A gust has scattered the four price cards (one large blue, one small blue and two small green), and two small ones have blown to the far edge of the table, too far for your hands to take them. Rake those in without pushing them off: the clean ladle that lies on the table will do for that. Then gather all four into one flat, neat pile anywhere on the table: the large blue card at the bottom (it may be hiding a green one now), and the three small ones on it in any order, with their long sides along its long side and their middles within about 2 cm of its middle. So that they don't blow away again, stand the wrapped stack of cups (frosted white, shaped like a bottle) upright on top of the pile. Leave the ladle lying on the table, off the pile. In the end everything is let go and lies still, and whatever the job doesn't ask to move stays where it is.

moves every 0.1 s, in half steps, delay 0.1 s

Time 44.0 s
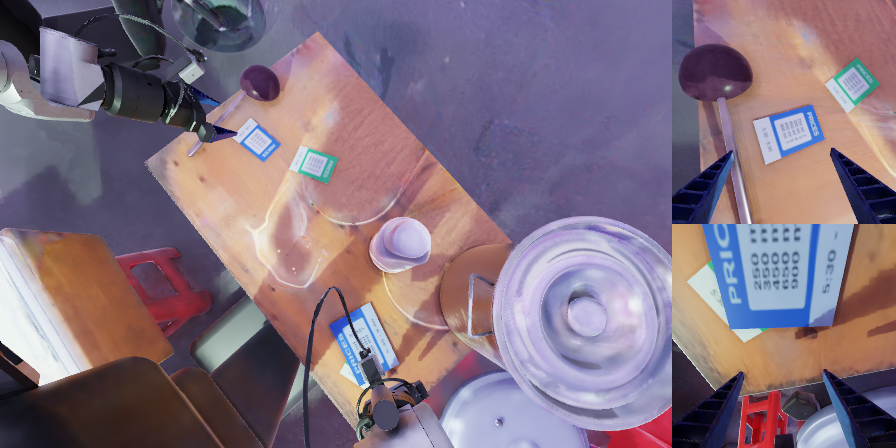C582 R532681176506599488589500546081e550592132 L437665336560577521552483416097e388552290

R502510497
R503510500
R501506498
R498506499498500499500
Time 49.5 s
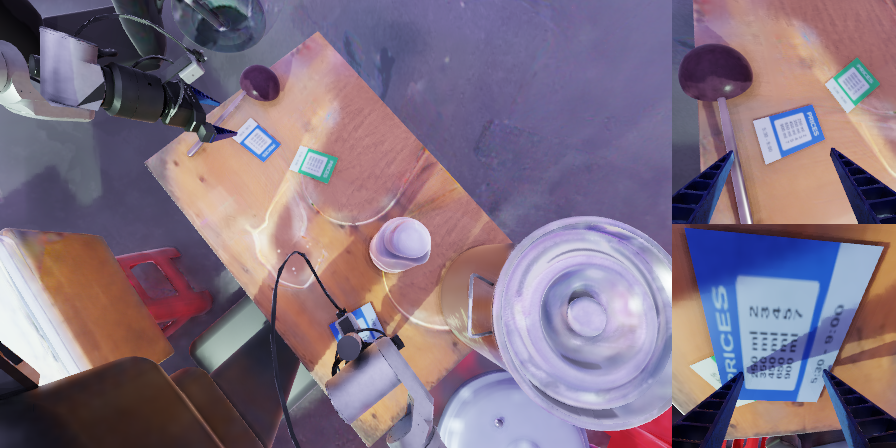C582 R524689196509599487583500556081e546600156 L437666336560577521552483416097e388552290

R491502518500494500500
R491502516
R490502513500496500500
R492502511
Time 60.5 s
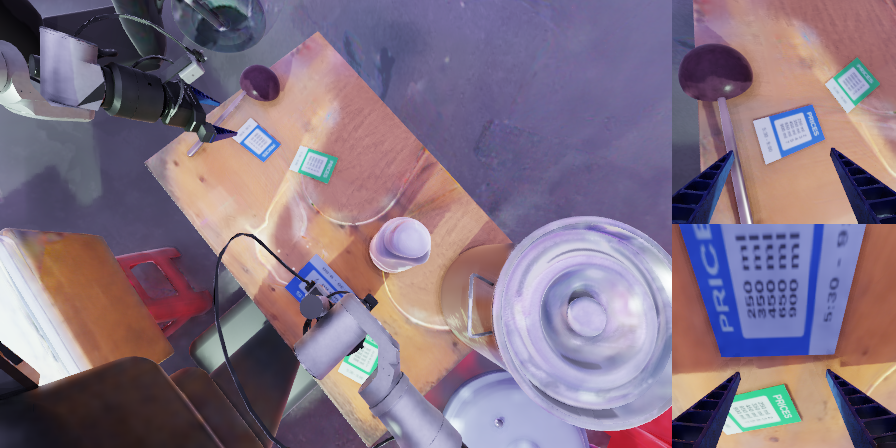C582 R511687215508599492569501572092e539598175 L437666336560577521552483416097e388552290

R503486500
R502500501
hold
hold
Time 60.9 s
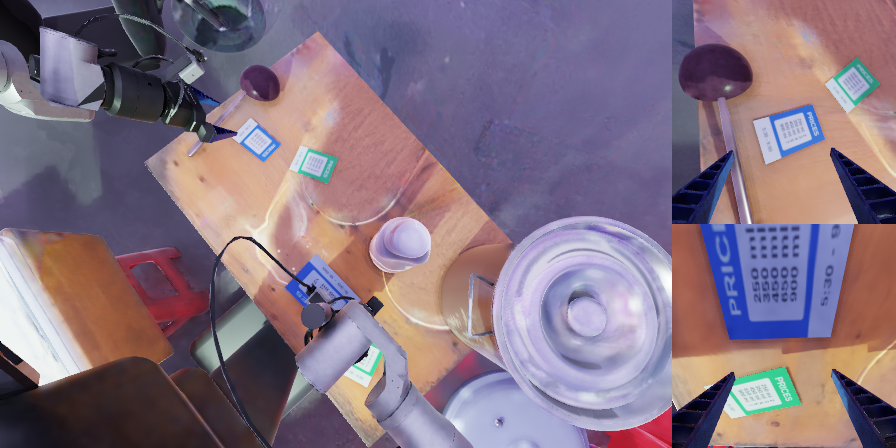C582 R512683214507599492569501572098e542596173 L437666336560577521552483416097e388552290

hold
R498500499502504501500e499504494
R488504496505512504500e499516482
R476506489510524507500e496530462
R469506484514534511500e495540441
R469504481518544513500e489546422
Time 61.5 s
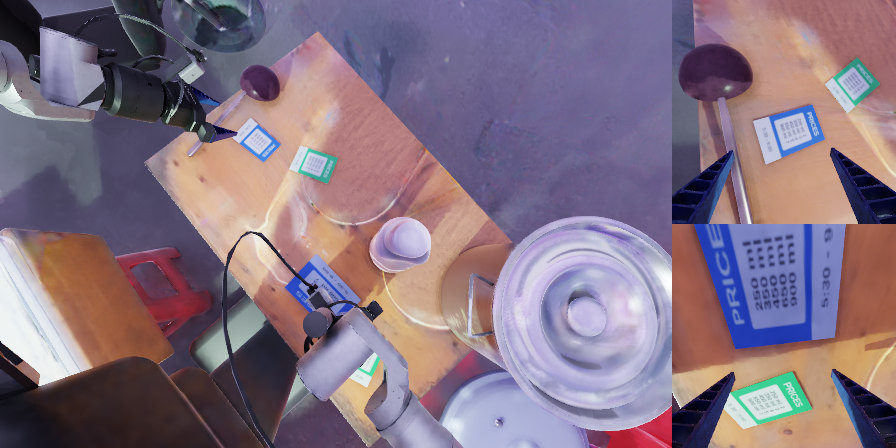C582 R509684213503600497578499563098e541600167 L437666336560577521552483416097e388552290

R474502478518554513500e482548408
R488498473518562513500e475546398
R503494467517568511500e468540390
R517490461515570506500e463530389
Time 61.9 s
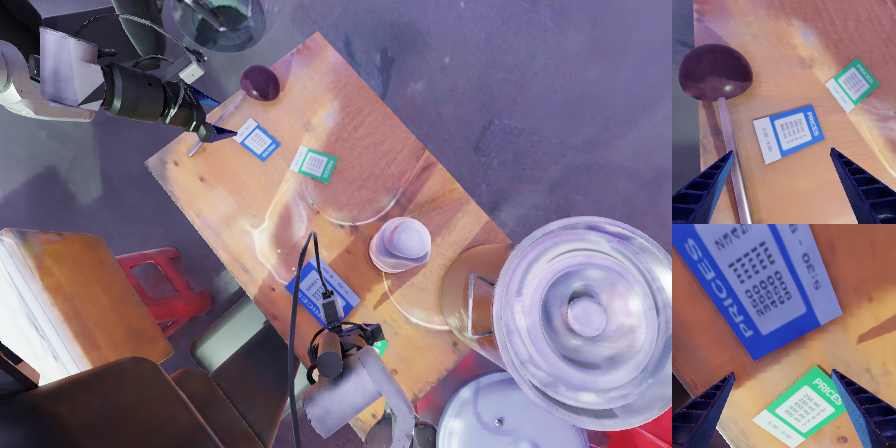C582 R506684209497599512597500525098e538609149 L437666336560577521552483416097e388552290

R528486453515568504500e458520393
R537486448513564500500e459510399
R538486446508558499500e461502413
R535486451507548498500e463498429
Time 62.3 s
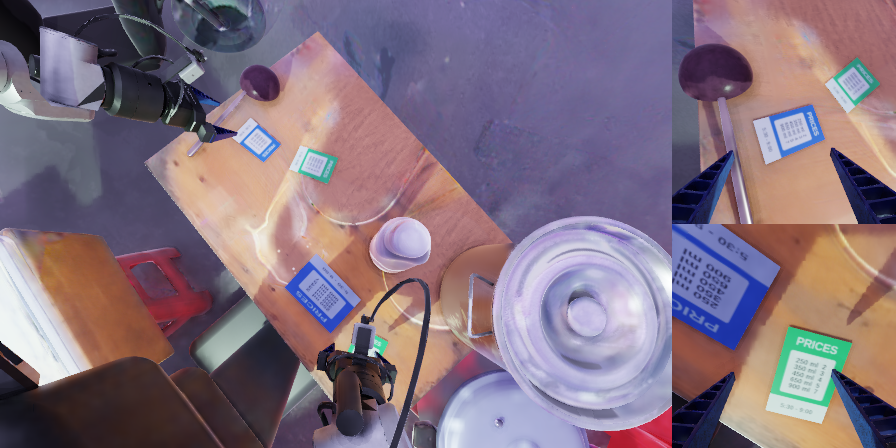C582 R513681200504597522597501477098e530613128 L437666336560577521552483416097e388552290

R530488460505536496500e473496447
R516492472502522497500e484496468
R507496488501508498500e494498488
R501498496
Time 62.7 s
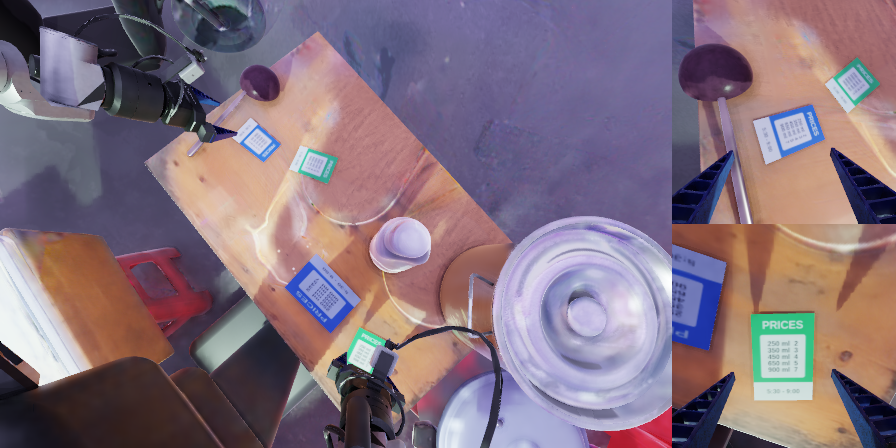C582 R519679193511597524590500456098e525612118 L437666336560577521552483416097e388552290

hold
hold
hold
R498504499
R498508499
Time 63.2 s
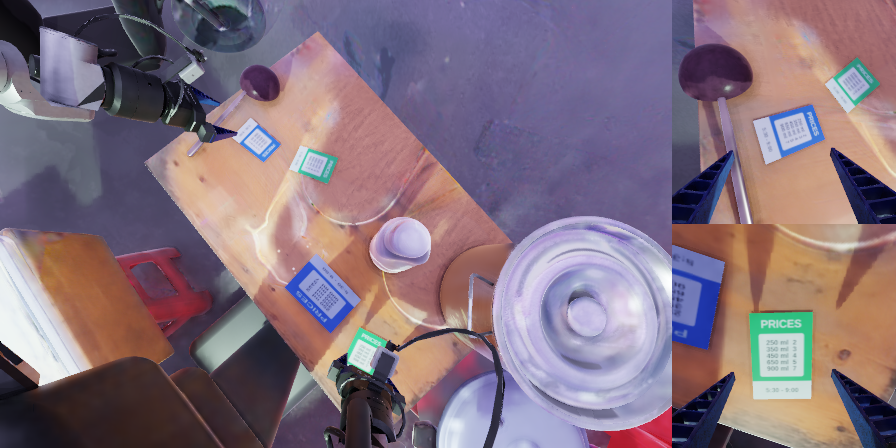C582 R519679193512596524590500455098e525612117 L437666336560577521552483416097e388552290

R498512499
R498510499
R496510499
R496510499499502502500
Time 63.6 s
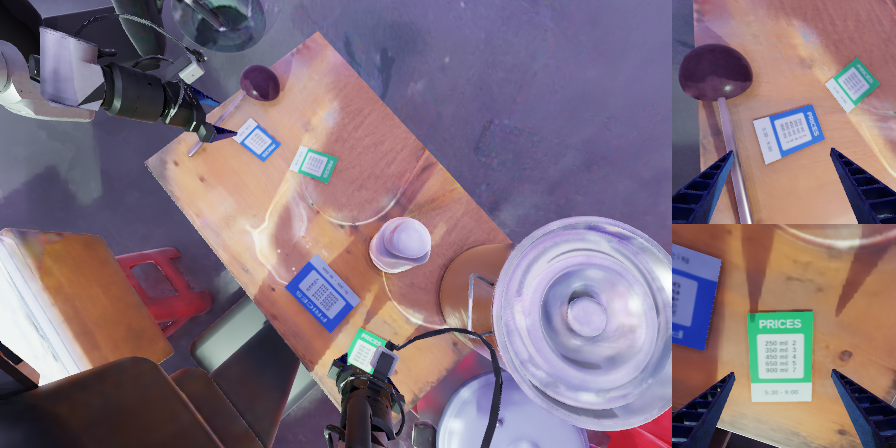C582 R519681193512596524589500455098e525612117 L437666336560577521552483416097e388552290

R496512499e507500508
R497510500e508498506
R500508500
R498510499
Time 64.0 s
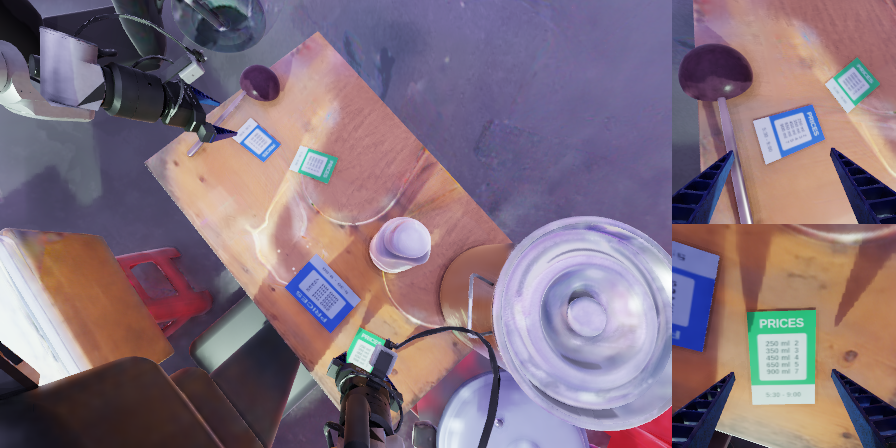C582 R518683193511597523589501455098e525612117 L437666336560577521552483416097e388552290

R500510500
R497510500
R497510500
R496510499
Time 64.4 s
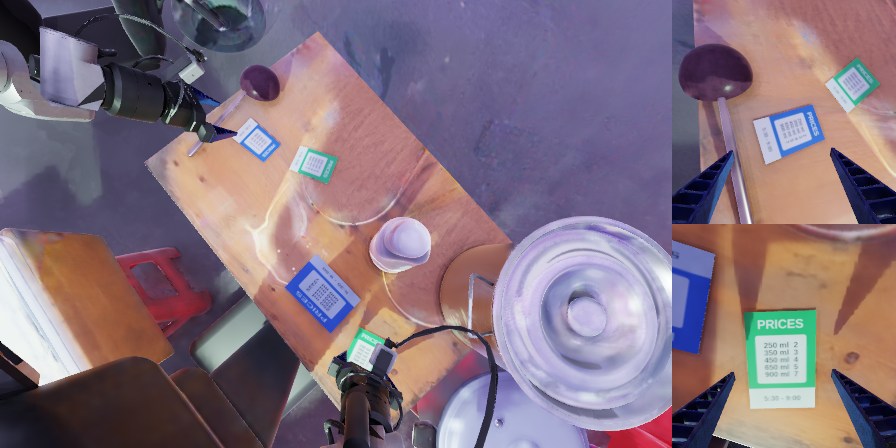C582 R519684193512597523589500454098e525612117 L437666336560577521552483416097e388552290

R496510499
R497510500
R497510500
R497512500
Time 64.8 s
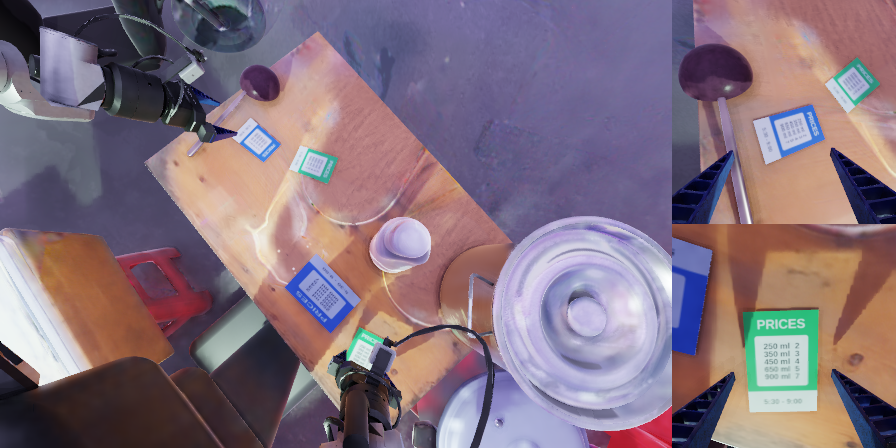C582 R519686193511597523589500454098e524612117 L437666336560577521552483416097e388552290

R496512499
R497510500
R497510500
R497510500
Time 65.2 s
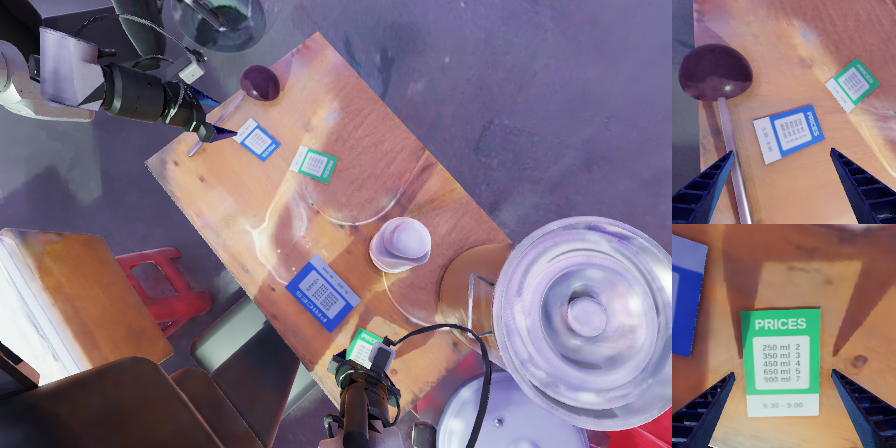C582 R518688193511597523589500454098e524613117 L437666336560577521552483416097e388552290

R496510499
R497508500
R497510500
R497510500
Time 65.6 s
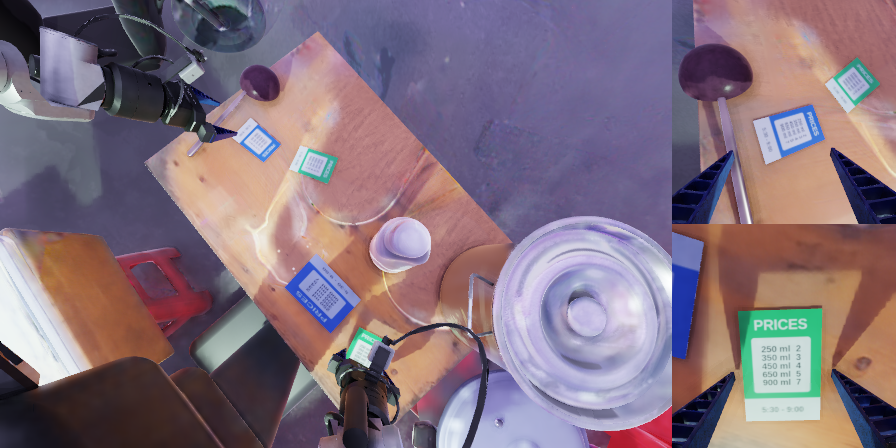C582 R518690193512597523589500454098e523613117 L437666336560577521552483416097e388552290

R496508499
R500500500
hold
hold
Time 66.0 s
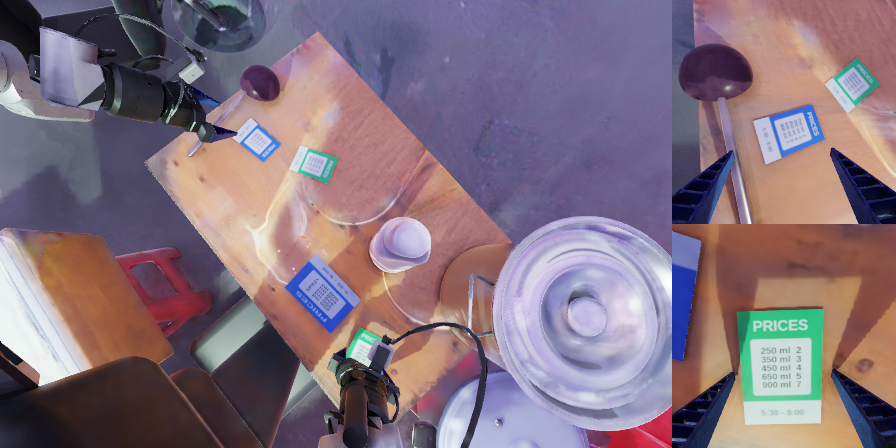C582 R519690193511597523589500455098e523613117 L437666336560577521552483416097e388552290

hold
R500502500
hold
R500502500500500500479
R500502500500500500479
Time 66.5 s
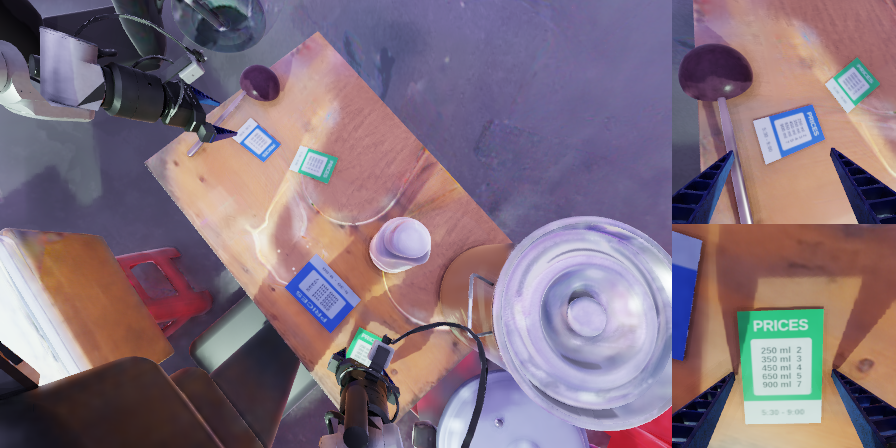C582 R519690193511597523589500455094e523613117 L437666336560577521552483416097e388552290

R498502499500500500487
hold
hold
hold
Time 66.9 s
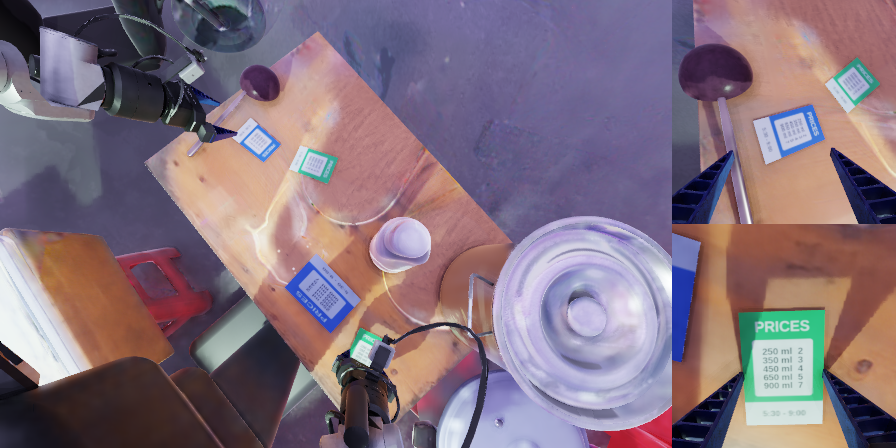C582 R519690193512597523589500455080e524613118 L437666336560577521552483416097e388552290

R497496500
R497490500
R494466508
R494444515
R477436547
R462438569
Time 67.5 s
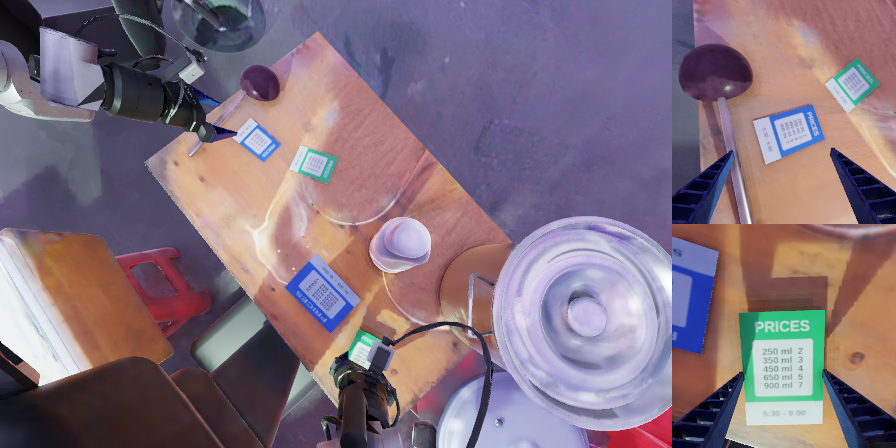C582 R517683195511597522589500454080e524614121 L437666336560577521552483416097e388552290

R454438578
R455440576
R474464548e514502568
R494490515e520492523
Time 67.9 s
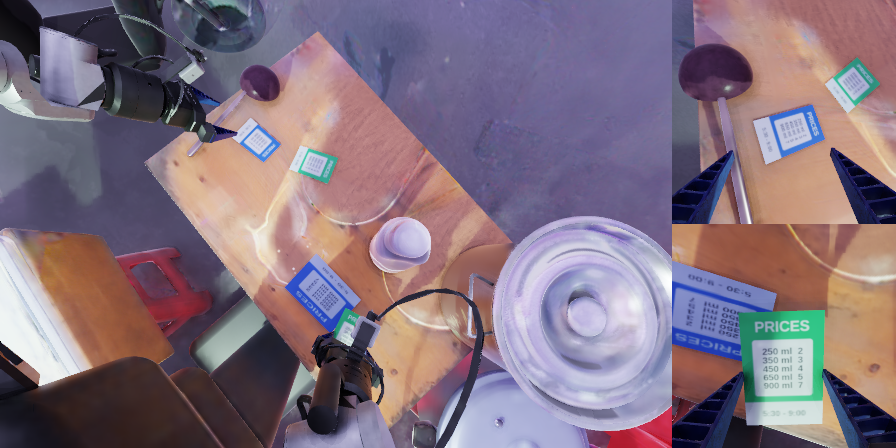C582 R508671209511597523589501454080e523620138 L437666336560577521552483416097e388552290

R504500498
hold
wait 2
R498500506500496500500e502498504
R488504516500482500500e509496514
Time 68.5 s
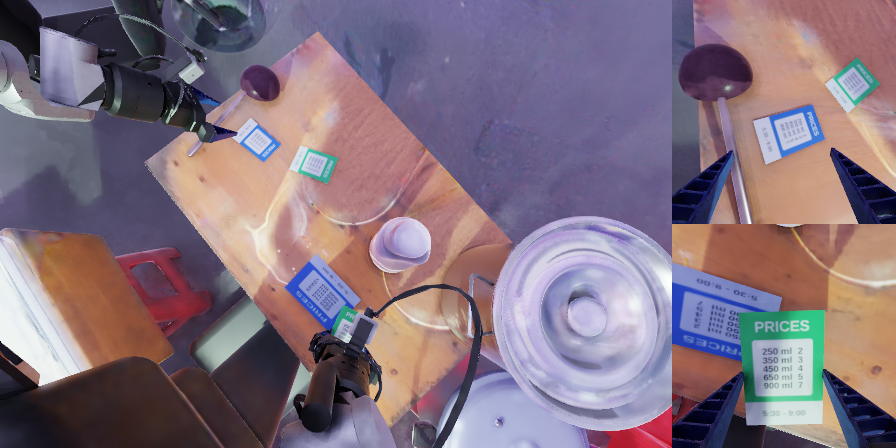C582 R508671209511597523589500455080e525618141 L437666336560577521552483416097e388552290

R473510532502464501500e518490526
R462514544502450504500e527484538
R457516547500440503500e531478549
R458518546500434500500e535472557
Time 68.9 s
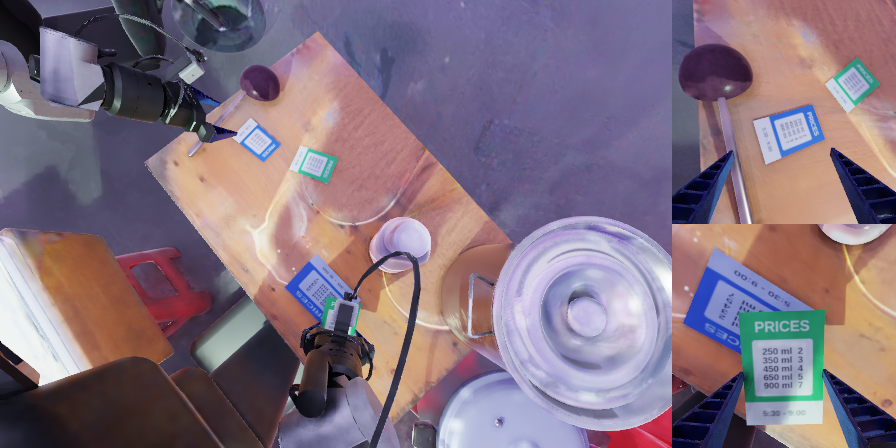C582 R501673216502597526599502483080e529616147 L437666336560577521552483416097e388552290

R456520545500430500500e536466562
R464522541501430498500e536460562
R473522535501432498500e532456560
R485522529500438497500e529454557
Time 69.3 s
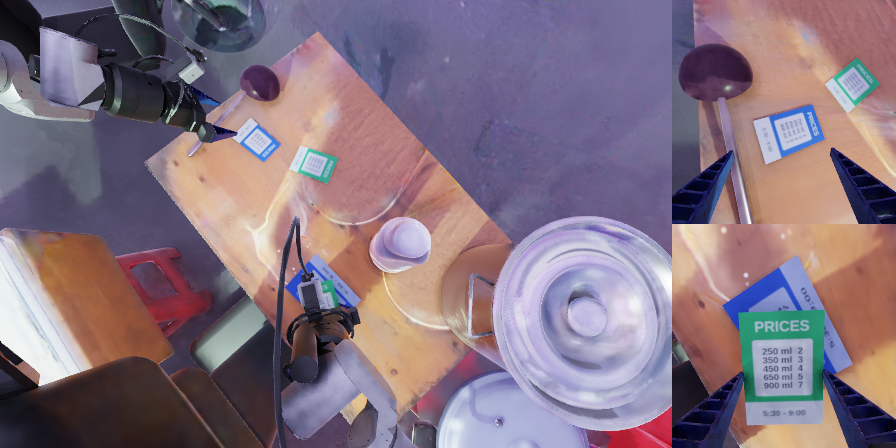C582 R492677225488596524594503535080e536609159 L437666336560577521552483416097e388552290

R497520528501448496500e524454554
R503516525502456497500e521456546
R509510522502466497500e515462536
R514506518501476496500e509470527
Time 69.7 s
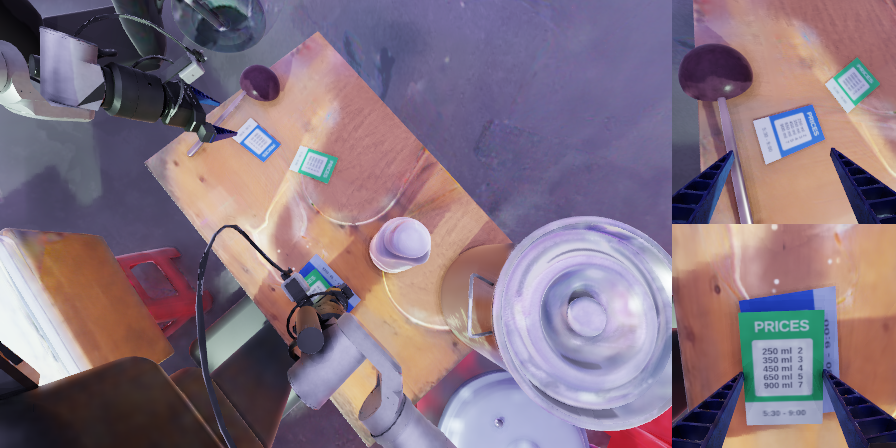C582 R491681230481596519575501567080e541600169 L437666336560577521552483416097e388552290

R510504510500486497500e504482518
R502502507e501492508
hold
hold
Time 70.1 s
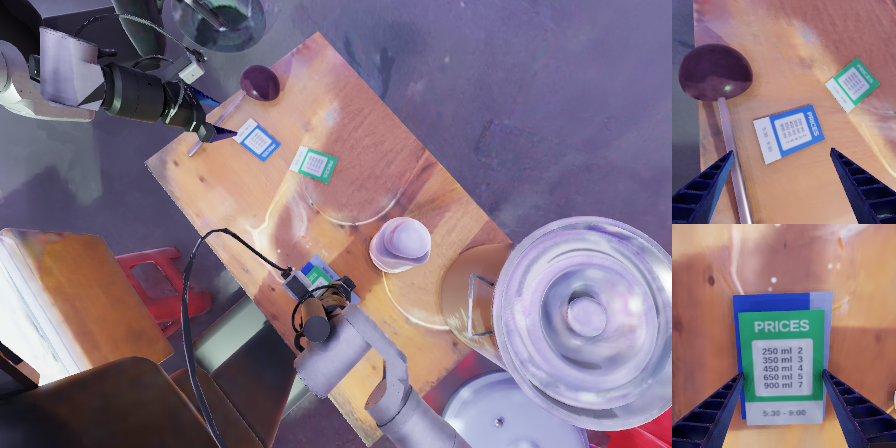C582 R493682232482597517569500573080e542596173 L437666336560577521552483416097e388552290

hold
hold
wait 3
R498512499
R498524499
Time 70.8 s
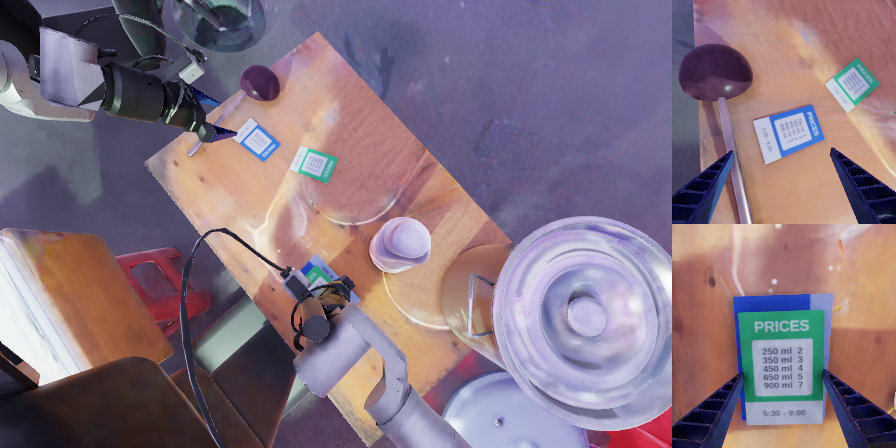C582 R492682232481597518568500573080e542597173 L437666336560577521552483416097e388552290

R500528497
R498526499
R500526500
R501526498
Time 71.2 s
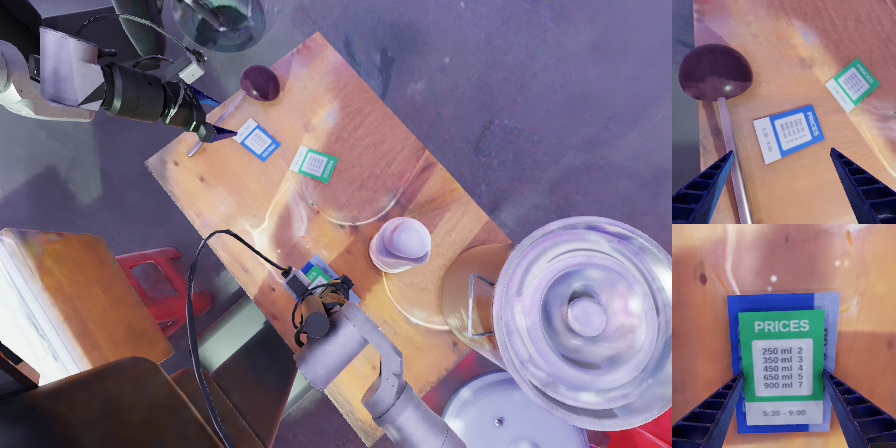C582 R492687232481597518568500573080e541598173 L437666336560577521552483416097e388552290

R501516498
R500506497
R498500499502500501517
R498500499502500501517
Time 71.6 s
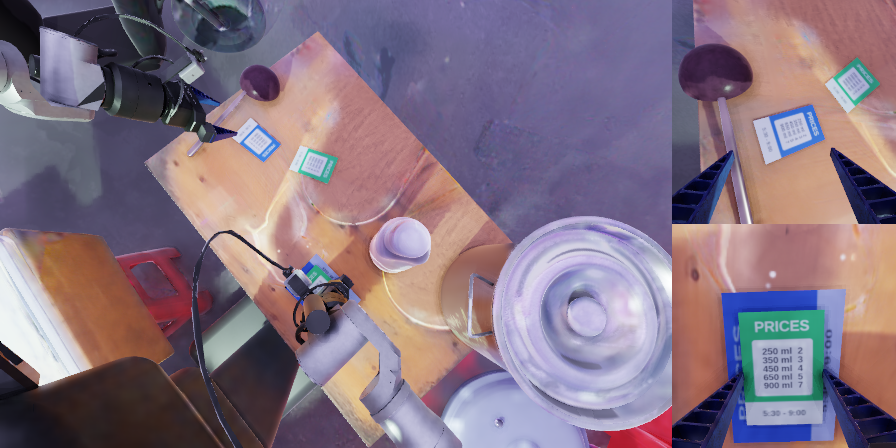C582 R492689232481597518568500573083e540600173 L437666336560577521552483416097e388552290

R501500498500500500510
hold
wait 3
R512472491
R521444483
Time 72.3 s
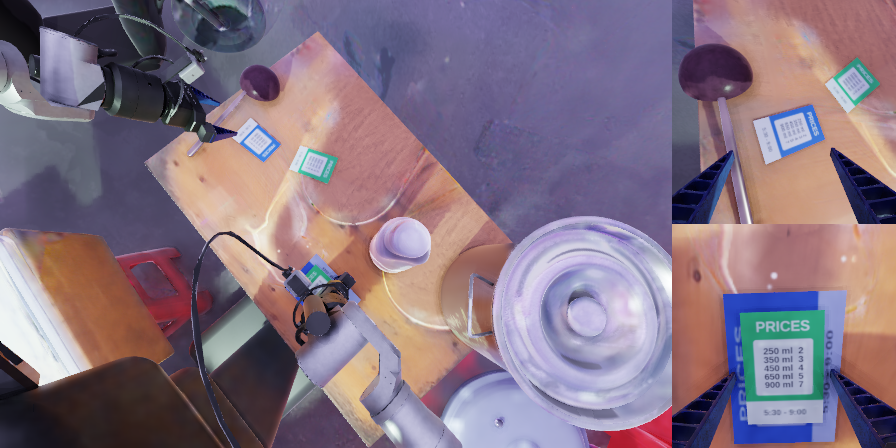C582 R492689231481597518568500573096e541599171 L437666336560577521552483416097e388552290

R543430467
R560430448
R569432439
R566430442
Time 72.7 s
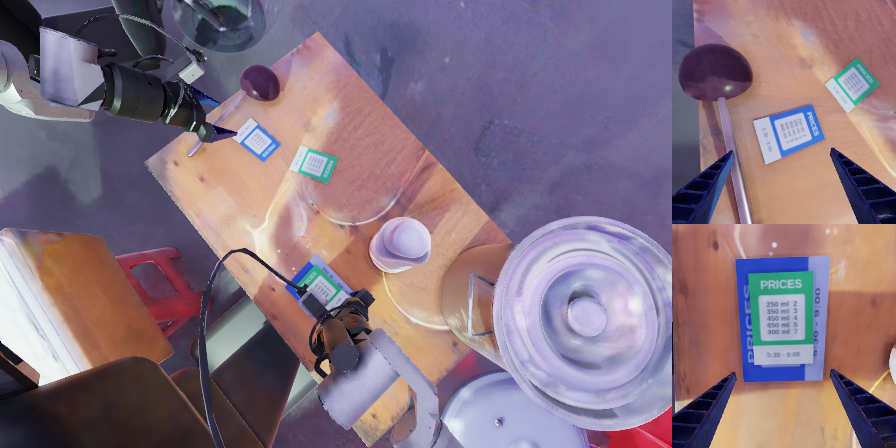C582 R503676222481597517568501573096e550590161 L437666336560577521552483416097e388552290

R566432442
R566432442
R566432442
R568432444
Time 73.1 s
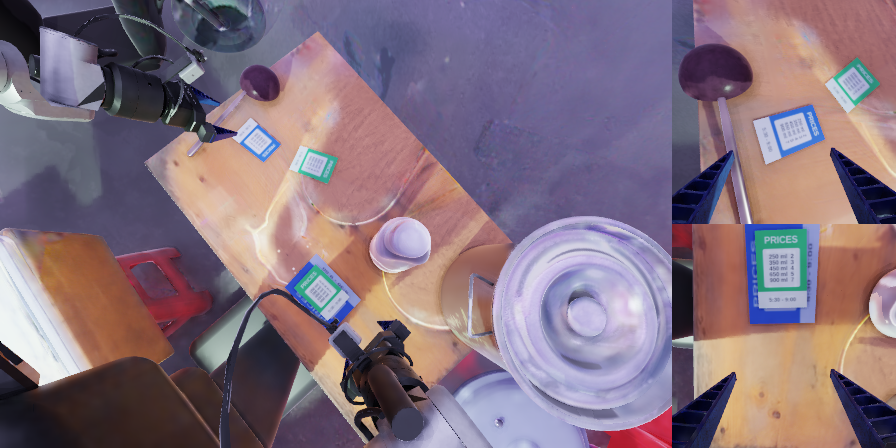C582 R517662209481597517568501573096e558576144 L437666336560577521552483416097e388552290

R571432443
R571432443
R542460471
R512488497
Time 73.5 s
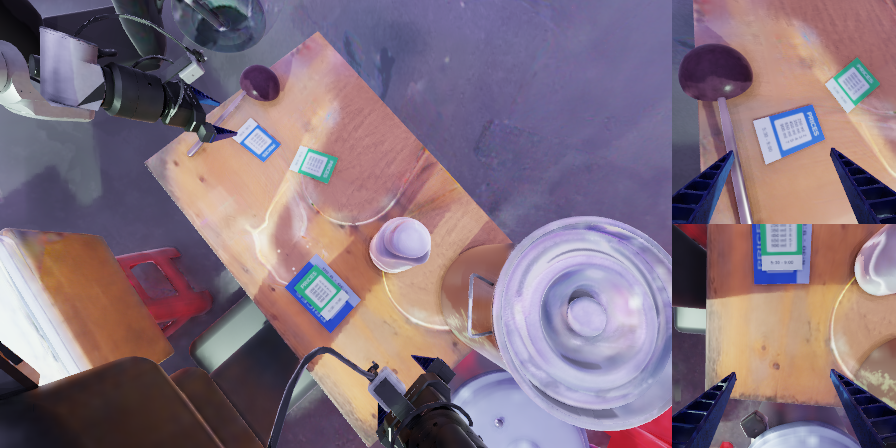C582 R531649197481597517568501573096e558561127 L437666336560577521552483416097e388552290

R498498503
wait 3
L502500501500502500500e502500501
L510506503505506504500e503504502
L524510505512510507500e505506504
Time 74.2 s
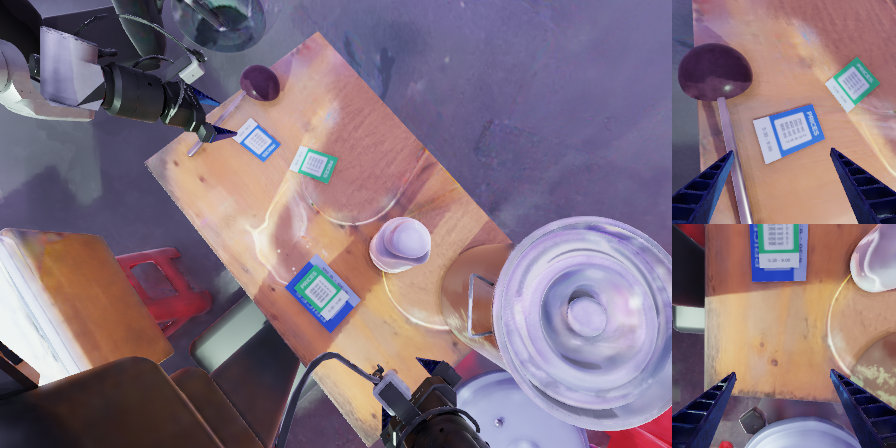C582 R531649197481597518568500573096e558560126 L437666337559578521551484416097e388552290

L536516502516514509500e506510505
L543518500519518512500e509514504
L548518499521524516500e511516506
L552518494521524519500e511518506
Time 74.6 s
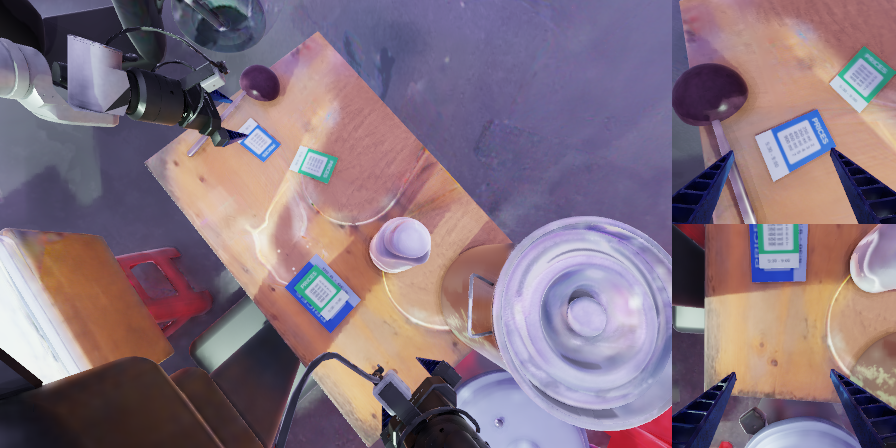C582 R531648197481597518568500573096e558560126 L444669338555580525541500409097e390554291

L553516493524526518500e511520506
L552514484523530520500e511522506
L548510484520530523500e511520506
L547504481519528522500e508522503
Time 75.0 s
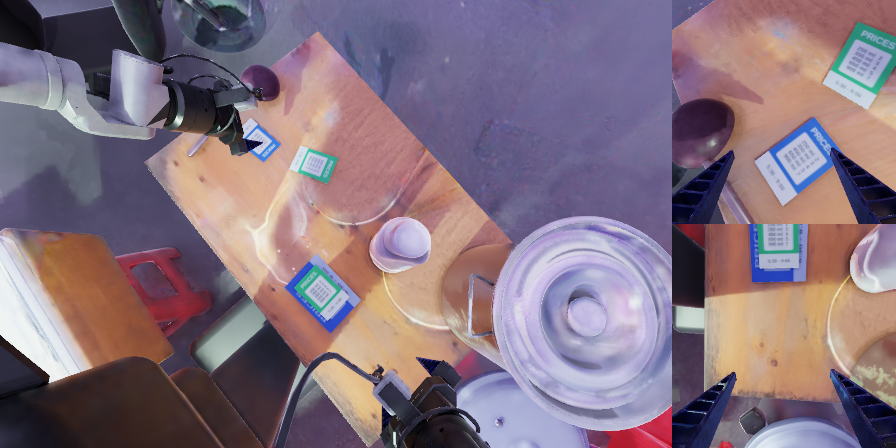C582 R531648197481597518568500573096e558560126 L453673336547583529520522404097e392558292

L543498480517528521500e506522502
L533496480516528522500e504520501
L527494481513524520500e504518501
L520492480509520517500e503516500
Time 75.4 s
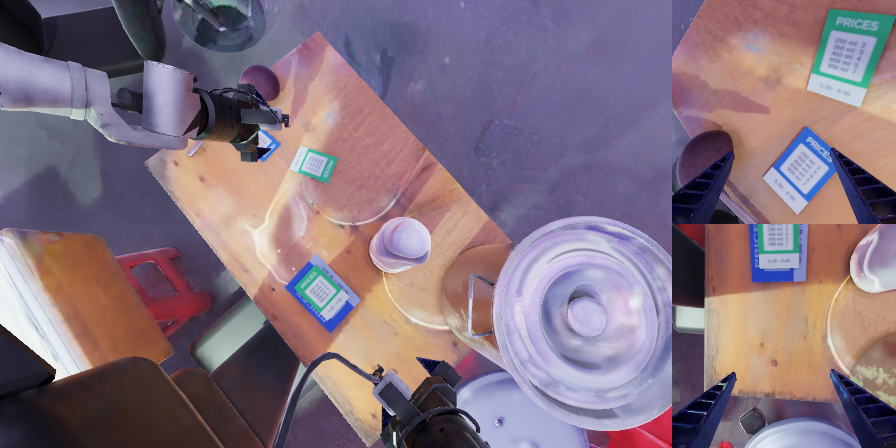C582 R531648197481597518568500573096e558560126 L461673333539587531495535407097e393562293

L515492484506518515500e501514498
L511494488504514511500e500510500
L508496493504506505500e500506500
L504498495e500502500
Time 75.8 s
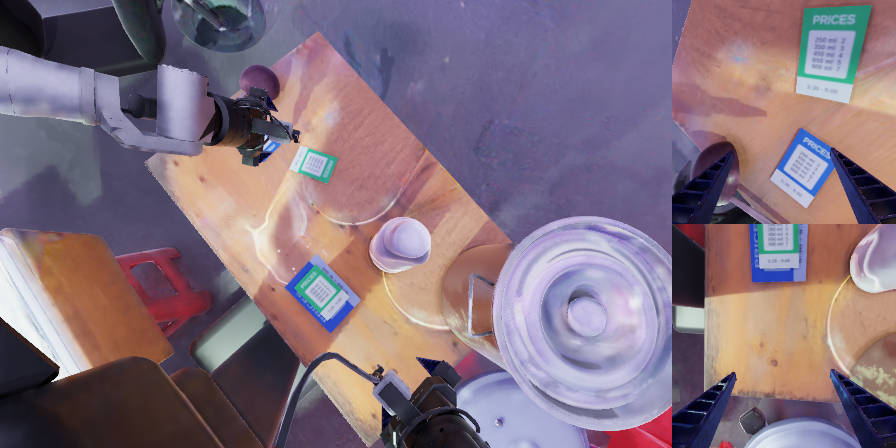C582 R531648197481597518568500573096e558560126 L463671330533589531481539410097e394565293

hold
hold
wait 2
L502500504e502502501
L508504513500500503500e510512503
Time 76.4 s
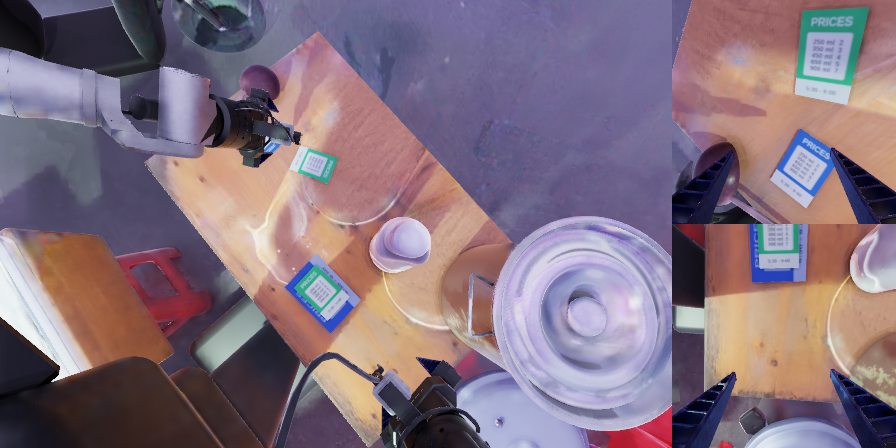C582 R531648197481597518568500573096e558560126 L463671330533589531480539410097e394566293

L516508525500500507500e522526504
L527510528497498510500e534536505
L535514524493498510500e542542507
L541516509486500509500e549544505
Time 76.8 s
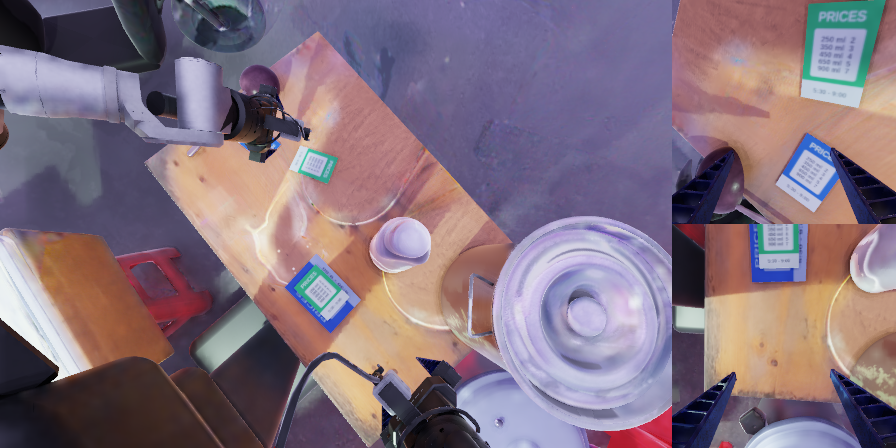C582 R531648197481597518568500573096e558560126 L467674333527592529477535409097e399571293

L545516494480502510500e552544502
L552516474475506506500e557544498
L554514458470508503500e554540496
L552510449468508499500e550534493
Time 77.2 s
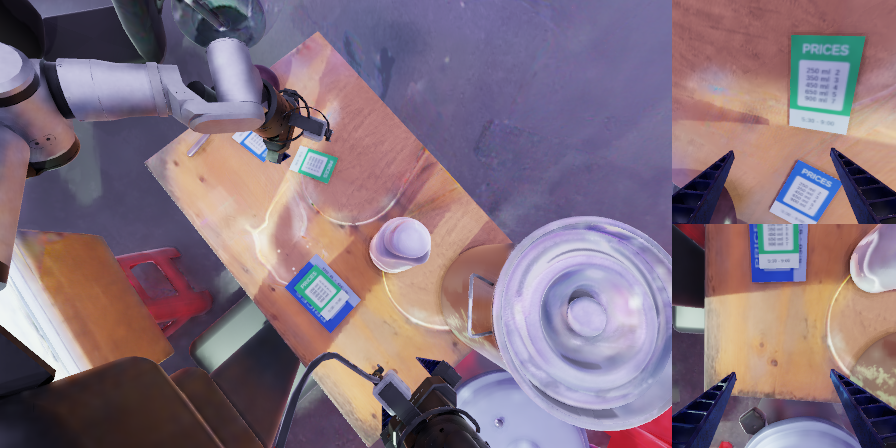C582 R531648197481597518568500573096e558560126 L476678328522597512471518406097e410580293

L550504448472508497500e543528493
L538500456478508496500e533520493
L526498472485504496500e521512496
L510498493e508504499
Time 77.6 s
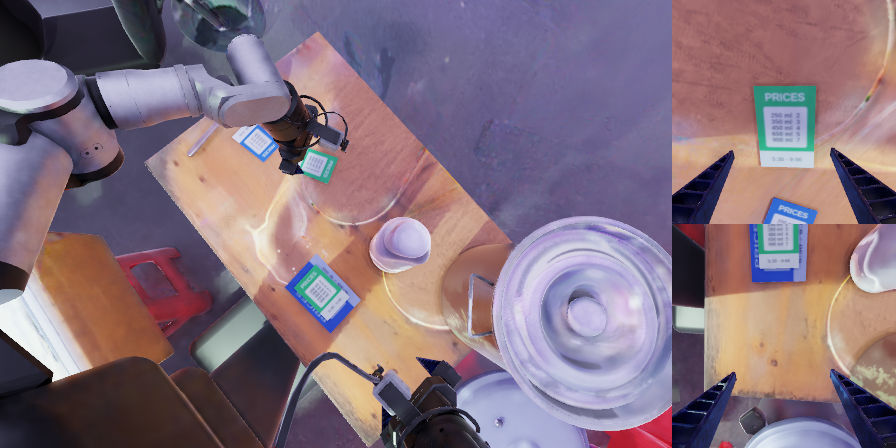C582 R531648197481597518568500573096e558560126 L485679318524597492465501406097e418586292

L504498501
hold
hold
hold
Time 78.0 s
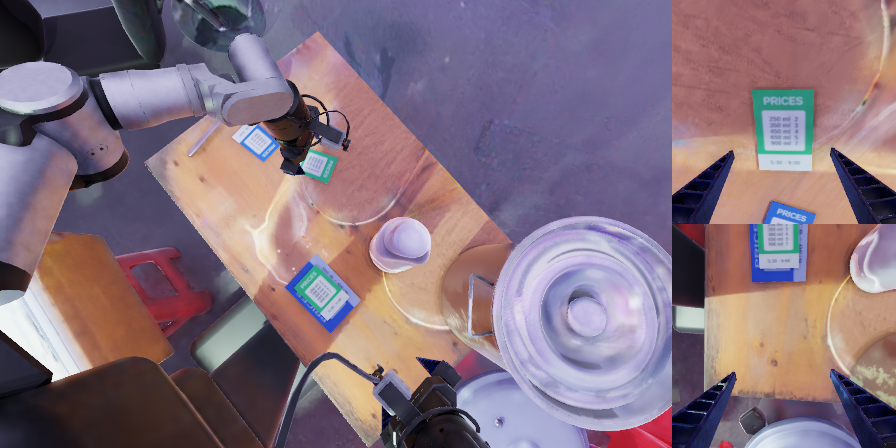C582 R531648197481597518568500573096e558560126 L486679318524597491465500406097e419586292

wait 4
L501504498
L501506498
L500508500
L499508502
L498508499
L498508499
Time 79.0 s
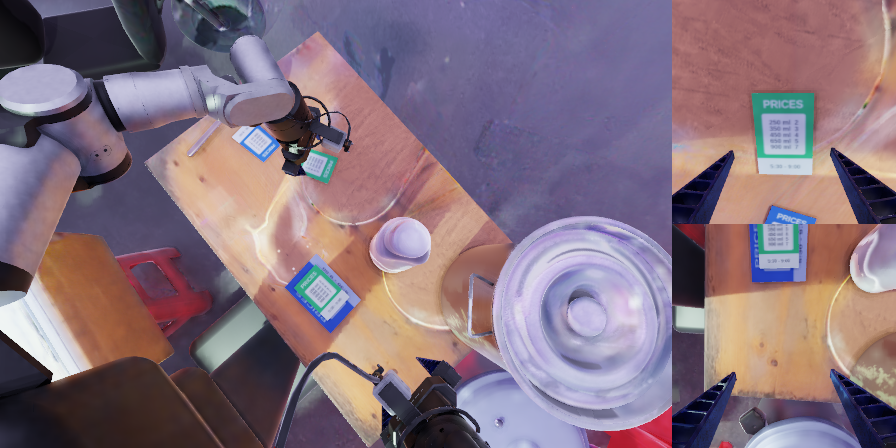C582 R531648197481597518568500573096e558560126 L486680317524597490465499406097e420587292

L498508499
L497510500
L497510500
L497510500
